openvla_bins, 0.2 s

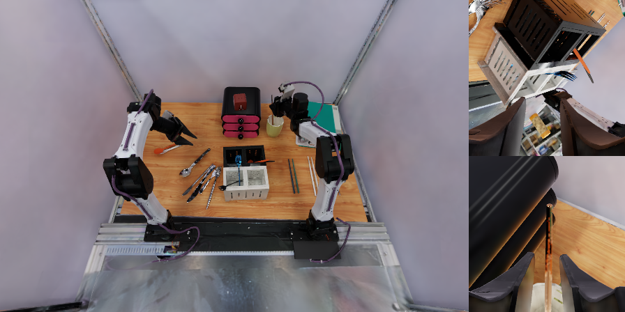R 192 -251 1033, -48 -60 64, 87 -43 25, 21. L -177 -68 875, 64 23 74, 57 -78 -25, 29. Camera 943, -2 -52 -86

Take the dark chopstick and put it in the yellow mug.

135 133 111 128 128 128 67 128 128 128 128 128 128 90
